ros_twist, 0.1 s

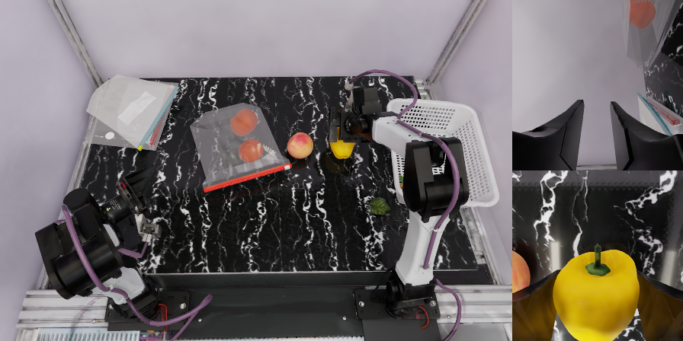R 485 -226 47, 60 13 -79, 7 -99 -11, 72. L 297 303 151, 60 -80 -1, 11 10 -99, 30. Camera -166 45 941, 51 -1 -86, -1 -100 0

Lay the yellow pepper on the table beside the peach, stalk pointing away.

right_twist: {linear: {x: 0.004, y: 0.001, z: 0.007}, angular: {x: 0.00, y: 0.00, z: 0.00}}
right_gripper: {position: 0.088}
left_twist: {linear: {x: 0.000, y: 0.000, z: 0.000}, angular: {x: 0.00, y: 0.00, z: 0.00}}
left_gripper: {position: 0.030}
